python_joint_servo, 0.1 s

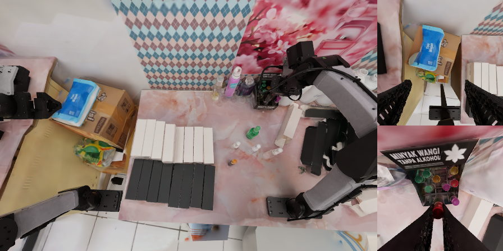R joints 8 115 102 -58 5 16, 457 -349 130, 32 -5 -95, -15 -99 0, 15. L joints 13 76 99 -84 6 10, 274 445 314, 49 1 -87, 1 -100 0, 94. Camera 67 -3 705, 36 3 -93, 3 -100 -2
right.servo_j([0.146, 2.008, 1.776, -1.017, 0.095, 0.272])
right.gripper.move(0.015)
left.servo_j([0.219, 1.331, 1.734, -1.466, 0.107, 0.174])
left.gripper.move(0.094)

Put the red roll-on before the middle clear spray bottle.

right.servo_j([0.146, 1.989, 1.797, -1.055, 0.095, 0.270])
right.gripper.move(0.006)
